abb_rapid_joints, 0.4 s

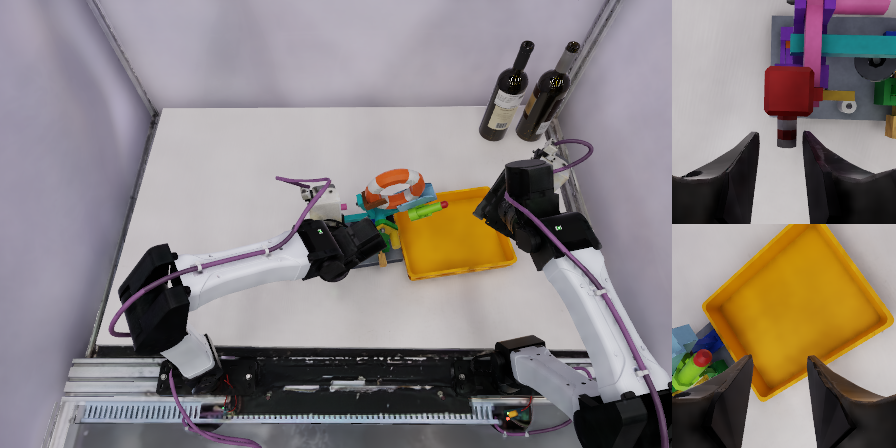R joints 11 57 58 -46 15 40, 274 -268 226, 72 -12 -68, -43 -85 -31, 41. L joints -62 93 70 -52 -44 -66, 236 62 143, 70 15 -69, 19 -98 -3, 28. Camera -170 12 970, 49 3 -87, 1 -100 -3
T_ROB_R: MoveAbsJ [11.5,57.4,58.1,-45.5,15.2,40.1], vmax, fine, tool0;
T_ROB_R: g_MoveTo 41.4;
T_ROB_L: MoveAbsJ [-62.3,92.8,69.9,-51.8,-44.2,-66.1], vmax, fine, tool0;
T_ROB_L: g_MoveTo 28.1;

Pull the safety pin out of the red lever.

T_ROB_R: MoveAbsJ [11.5,57.4,58.1,-45.5,15.4,40.1], vmax, fine, tool0;
T_ROB_R: g_MoveTo 41.8;
T_ROB_L: MoveAbsJ [-62.2,92.9,68.5,-48.7,-43.4,-64.0], vmax, fine, tool0;
T_ROB_L: g_MoveTo 29.0;
